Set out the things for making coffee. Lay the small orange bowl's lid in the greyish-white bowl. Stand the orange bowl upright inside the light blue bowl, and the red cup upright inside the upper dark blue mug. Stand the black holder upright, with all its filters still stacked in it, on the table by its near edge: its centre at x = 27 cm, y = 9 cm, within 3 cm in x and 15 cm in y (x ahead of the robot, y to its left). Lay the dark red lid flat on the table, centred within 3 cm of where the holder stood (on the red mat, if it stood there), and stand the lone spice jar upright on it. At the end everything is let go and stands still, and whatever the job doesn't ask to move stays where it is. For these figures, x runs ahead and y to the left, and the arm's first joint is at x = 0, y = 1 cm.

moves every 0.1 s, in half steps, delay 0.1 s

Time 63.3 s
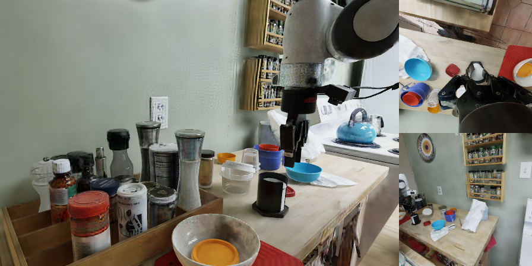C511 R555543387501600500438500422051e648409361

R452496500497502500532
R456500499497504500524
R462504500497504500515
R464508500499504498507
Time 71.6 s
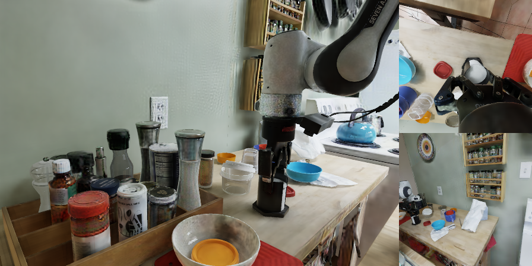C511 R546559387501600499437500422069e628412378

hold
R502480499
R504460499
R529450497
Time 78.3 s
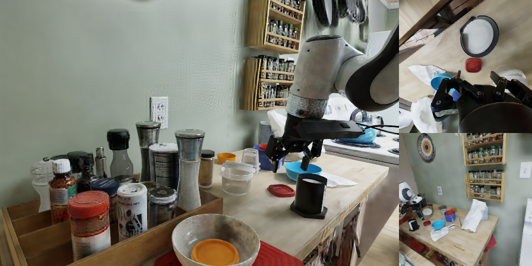C511 R562558410495597524402500480088e635411362

R497520505
R498520504
R497516502
R497510502
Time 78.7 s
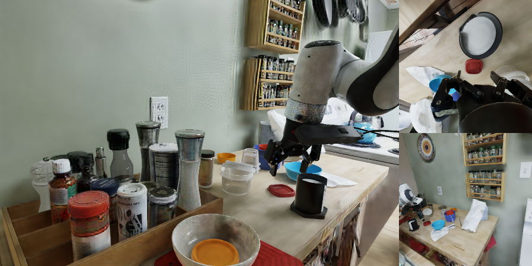C511 R562561410495597524402500480088e633411365

R497504502
hold
hold
R502500503
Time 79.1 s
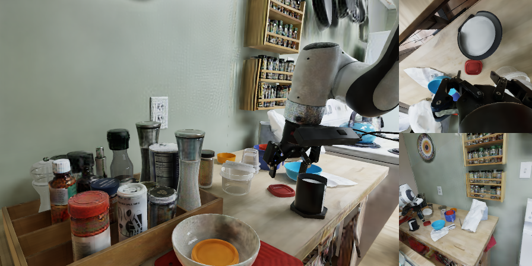C511 R561561410495597524402500480088e632411368

R502500503
R502500503
R502500503
hold
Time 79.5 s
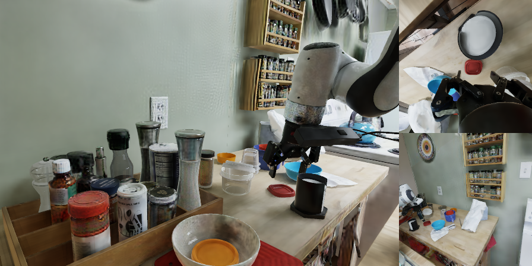C511 R561561410495597524402500480088e632411368

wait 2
R501504502
R501508504
R500512503
R497514500
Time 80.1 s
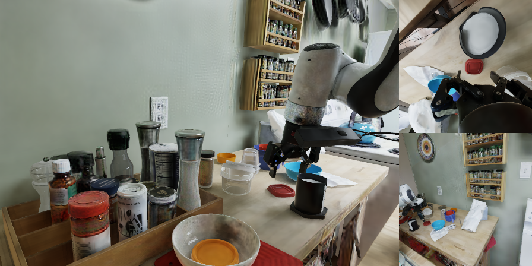C511 R562562411495597525402501480088e631411369

R494512499
R492512499
R492510499
R493512501
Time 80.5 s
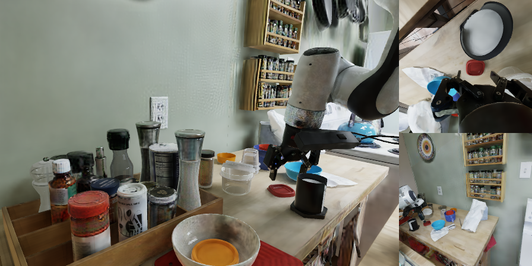C511 R562564412495597524402500480088e629412371

R493512501
R494512502
R497514505
R498514510
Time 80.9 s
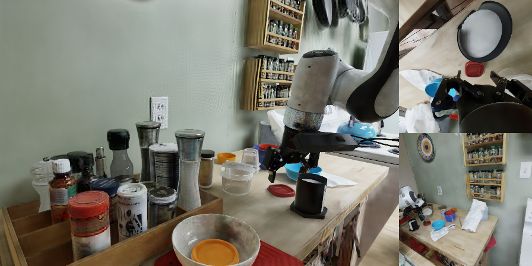C511 R561566411494597523402499481088e627412372

R499516511
R500516513504496499500
R500518513504496499500
R500518513503496498500
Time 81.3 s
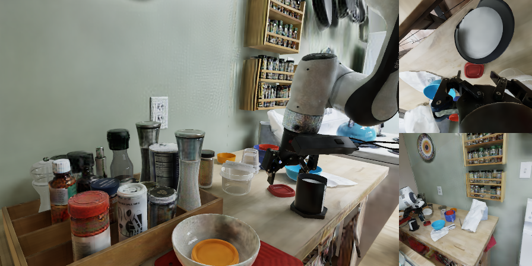C511 R561567411494597523402498481088e624413371

R502522512503496498500
R502522512
R500524513
R500524513
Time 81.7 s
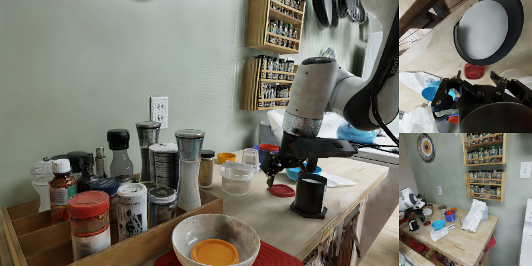C511 R561569412494597523402498481088e621415369

R500524513
R498524514
R497518512
R496512511
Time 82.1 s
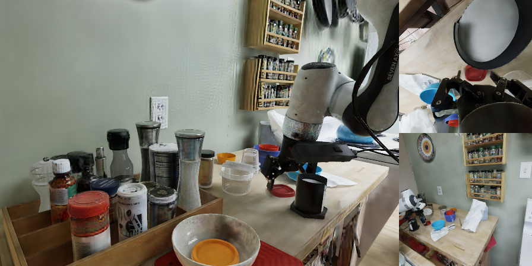C511 R561572413494597523402498481088e618416369

R496508508
R495506507
R497506505
R497506505
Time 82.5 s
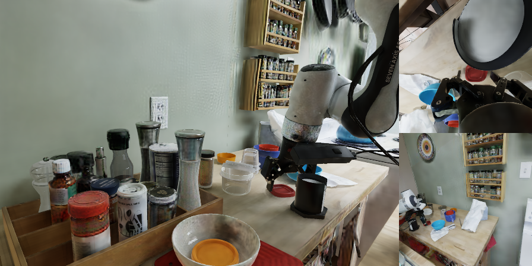C511 R561573413494597523402499481088e616417368

R498504507
R498504504
R498502504
hold
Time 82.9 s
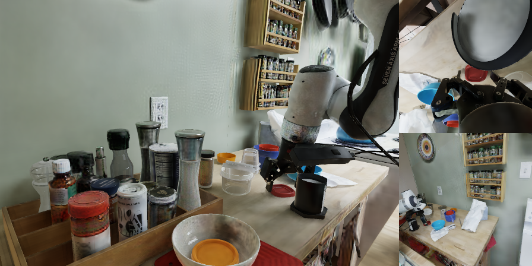C511 R561573414494597524402499479088e615417367

hold
hold
hold
hold
R500498497500500500460
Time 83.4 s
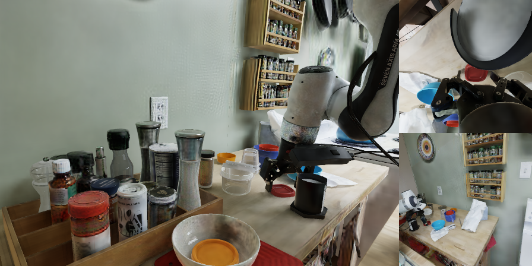C511 R561574414494597525402500479088e615418367

R500498497500500500460
R500498497500500500460
R500498497500500500460
R500498497499500498460
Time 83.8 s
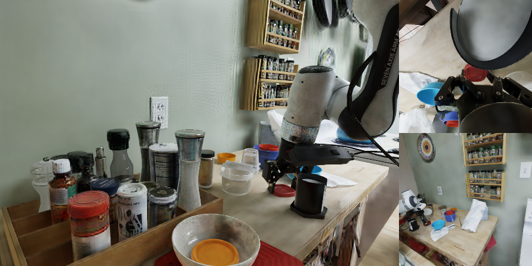C511 R561574414494597525402500479069e615418367

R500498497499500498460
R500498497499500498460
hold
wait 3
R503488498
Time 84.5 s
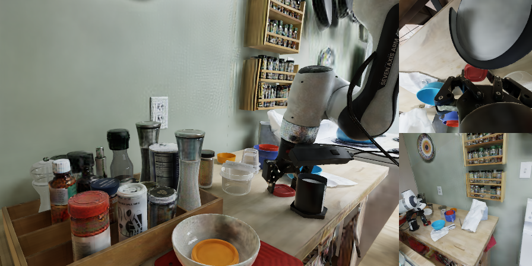C511 R560574414494597525402500479068e615418367

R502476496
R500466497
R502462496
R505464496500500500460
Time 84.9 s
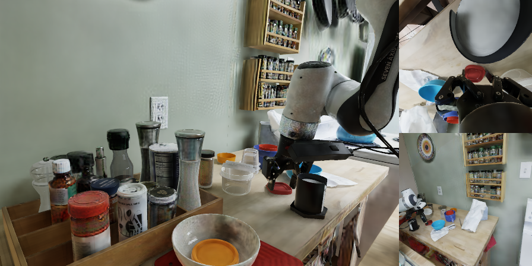C511 R560570414495597525402500479061e618416367

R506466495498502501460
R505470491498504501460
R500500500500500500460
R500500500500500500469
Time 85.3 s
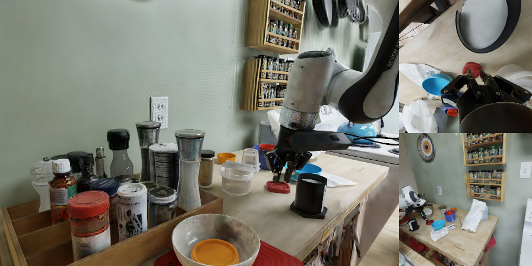C511 R560565415495597525403500478027e625413369

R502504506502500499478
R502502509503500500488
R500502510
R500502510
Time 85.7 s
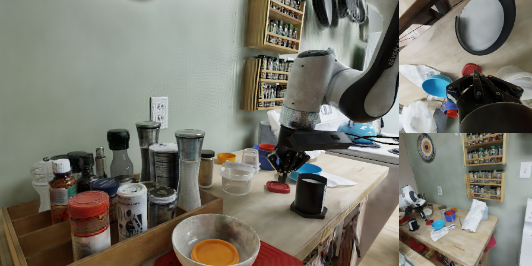C511 R560565414495597524403500477000e626413371

R500502510
R502494512503500500540
R500488513503498500540
R500480510503498500540
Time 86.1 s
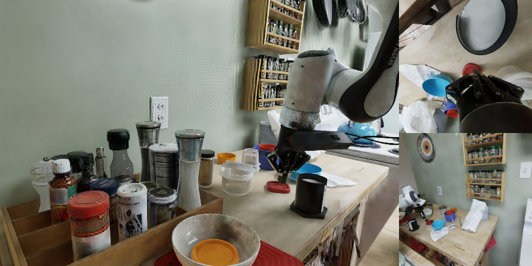C511 R560565415495597524403501477008e626413371

R498478501501498502540
R497478493498500501540
R497480490498502501540
R497472490498500501540
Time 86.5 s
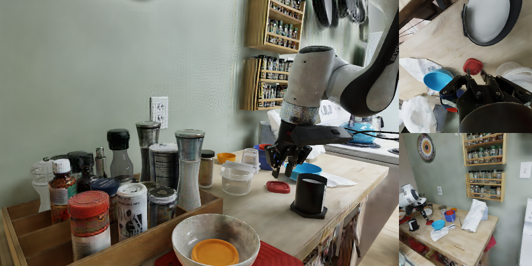C511 R560562417494597525403500475042e630412373

R499464493500496500540
R502468496502496499532
R504474502506498501524
R508482507508498501515
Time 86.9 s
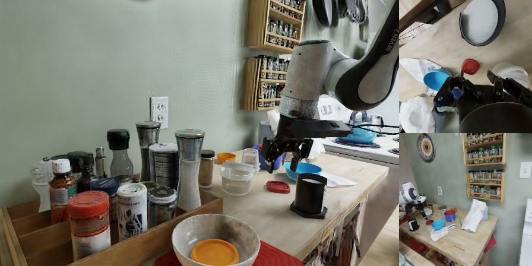C511 R559559415494598521403499474077e633411371

R512488508507500499507
R512492508506500501500
R511492507
R507492505
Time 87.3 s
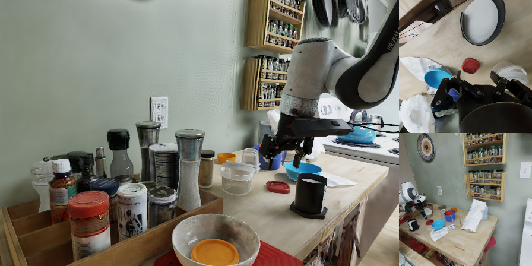C511 R559558415494597522404500473088e634411369

R504492502
R500494500
hold
hold
